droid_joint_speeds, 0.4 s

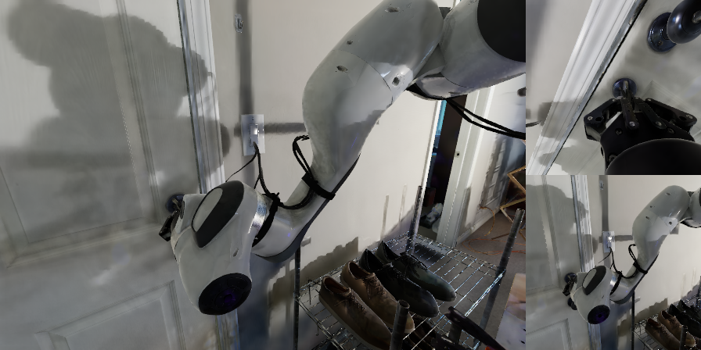R joints 33 42 16 -97 -128 110 111, 684 454 257, 100 -7 0, 6 85 -52, 8. Camera 141 554 476, 80 -55 -27, -57 -82 -4

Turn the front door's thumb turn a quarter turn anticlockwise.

[-0.01, -0.01, 0.00, -0.01, -0.01, 0.02, -0.05, 1.00]
